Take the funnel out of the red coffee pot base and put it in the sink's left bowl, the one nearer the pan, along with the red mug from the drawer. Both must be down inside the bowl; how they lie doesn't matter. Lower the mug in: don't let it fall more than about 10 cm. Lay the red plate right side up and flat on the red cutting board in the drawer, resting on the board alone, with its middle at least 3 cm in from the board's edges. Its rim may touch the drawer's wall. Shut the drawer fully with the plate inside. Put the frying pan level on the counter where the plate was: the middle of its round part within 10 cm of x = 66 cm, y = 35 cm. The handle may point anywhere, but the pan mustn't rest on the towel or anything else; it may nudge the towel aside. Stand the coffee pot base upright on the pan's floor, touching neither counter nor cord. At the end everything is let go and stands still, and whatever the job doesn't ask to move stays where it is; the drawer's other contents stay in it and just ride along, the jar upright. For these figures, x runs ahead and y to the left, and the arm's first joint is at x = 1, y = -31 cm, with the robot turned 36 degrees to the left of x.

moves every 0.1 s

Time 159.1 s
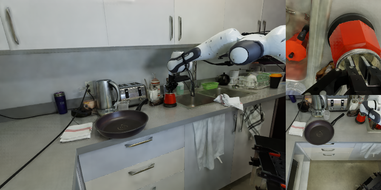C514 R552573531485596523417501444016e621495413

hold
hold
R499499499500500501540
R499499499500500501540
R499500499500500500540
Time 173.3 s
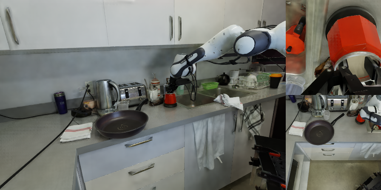C514 R551575531478592533417500444036e625488411

R502501498499500499534
R502501498499500499534
R502501498499500499534
R502501498499500499534
R502501498499500499534
R503488497499500499534
R503475496499500500534
R505455495500500500534
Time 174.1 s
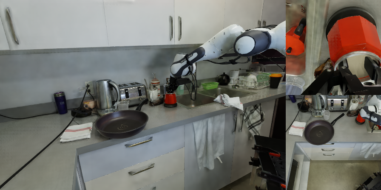C514 R552574530479593531417500444036e626487411

R505435495501501500534
R505426496502501501534
R505425496502501501534
R505442496503501500534
R504459498503501499534
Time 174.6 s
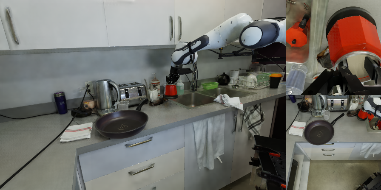C514 R553555528477593530418498443036e629480408

R503475500503501499534
R503485502503501499534
R502488503503501499534
R502487503503501499534
R502487504504501499534
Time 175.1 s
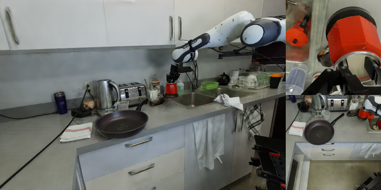C514 R553553528478593529418498443036e629479407

R501487504504501499534
R501487504504502500534
R499488503503502501534
R498492502502502501534
R498497501501502501534
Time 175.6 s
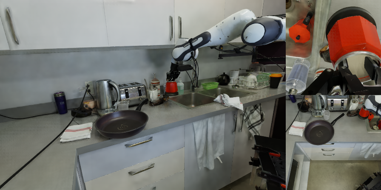C514 R554549528479592532418500443036e630478406

R499501501501501501534
R500503501500501500534
R501504500500501500534
R501504500500500500533
R500503500500500500533
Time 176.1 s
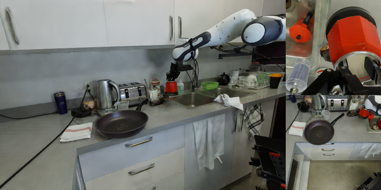C514 R554550529479592532417500444036e629478406

R500502500500500500533
R500501500500500500533
R499500500500500500533
R499500500500500500533
R490498490500498500533
R481496481500496500533
R465493463500493500534
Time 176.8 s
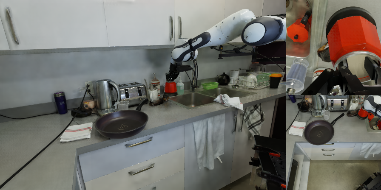C514 R550550526478592532418501443036e629478405

R453490448500490500533
R444488436499489500534
R441486429499488501534
R442486427499488501533
R444488428499487500534
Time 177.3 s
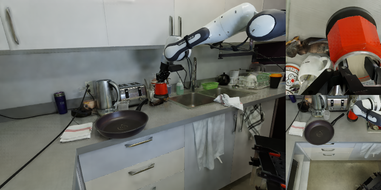C514 R527547504473592529427501431036e624475397

R445491430499487500533
R445493432499487500534
R444497433499488500533
R444498434499488500533
R442501435499488500533
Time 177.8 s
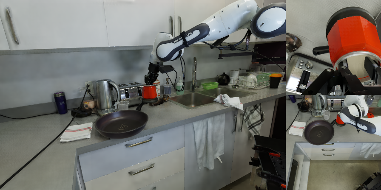C514 R504546477469592524440501420036e619474390

R440502437499488500533
R437505440499488500533
R435508442499488499533
R434510444499488499533
R433511445499488499533
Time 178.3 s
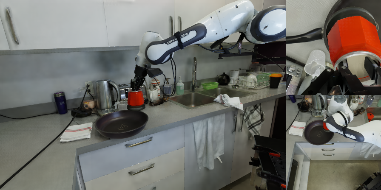C514 R482548451465592519454500411036e611479385

R439523453499490499533
R446535462499492499533
R463551481499495499533
R476562496499498499533
R487556507499500500533
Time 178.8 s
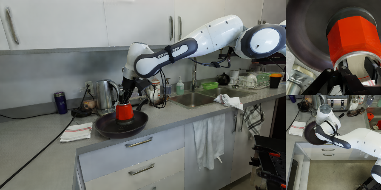C514 R467563436465592515463501407036e602492383

R491546511499500501533
R493529510499501501533
R495515509499501501533
R495504508499501501533
R497503507499500501534
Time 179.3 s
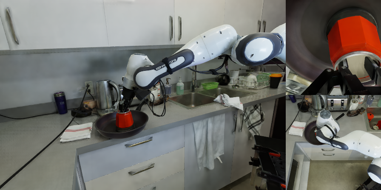C514 R466573437465592515463501407036e599497384

R497503507499500501467
R497503507499500501467
R497503506499500501467
R497503506
R497503506
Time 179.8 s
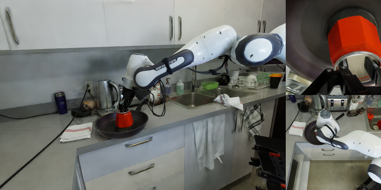C514 R466573438464592515463501407035e599498385

R498503505
R499504502499500500471
R501506499499500499482
R501506497499499499492
R500500500500500500500
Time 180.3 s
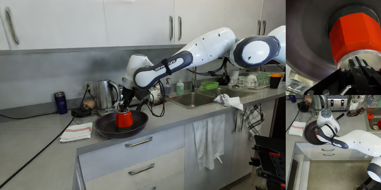C514 R465574439463592515462500407003e599499386

R500500500
hold
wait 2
R506488498
R511476497
R522460493500500500514
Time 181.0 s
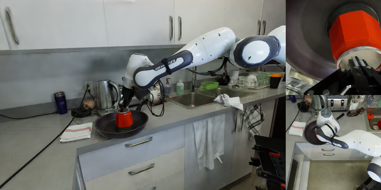C514 R464571439462591515462500407005e600497385

R533447489500500499505
R553447484499500498522
R570452481499500497513
R582462478499500497537
R589470476499500497527
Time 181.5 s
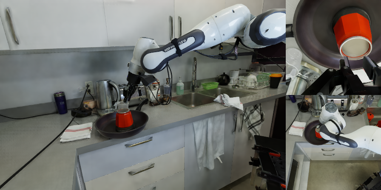C514 R476553437461591516461500408036e610479382

R593475475499499497538
R594477474499499498528
R587480476499499499535
R579482477498499499525
R562488480498500499515
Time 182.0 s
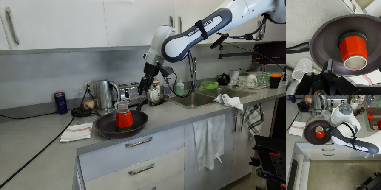C514 R497545433463591517462502408080e628462376

R546492484498500500505
R531497488
R522500491
R516501494
R513501495
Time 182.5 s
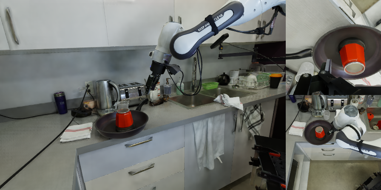C514 R506543430464592517462502408085e635457373

R512500495
R512499496
R511498496
R509498497
R505498497
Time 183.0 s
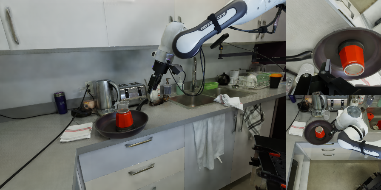C514 R509543429463592515462500408085e637456372

R502500498
hold
R497501501
R497501501
R497501502
R497501502
R497501502
R497501502
R497501502
R497501502
R497501501
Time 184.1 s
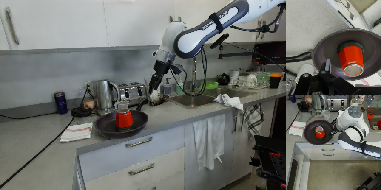C514 R509543429463592515462500408085e638455372

R497500501
R497499501
R498499501
hold
hold
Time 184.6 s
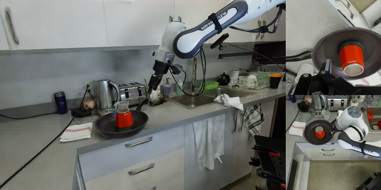C514 R509543429463592515462500408085e637456372

hold
hold
hold
hold
hold
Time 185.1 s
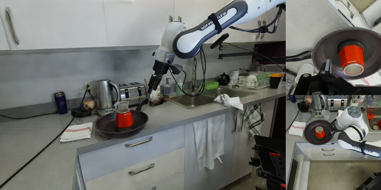C514 R509543429463592515462500408085e637456372

done
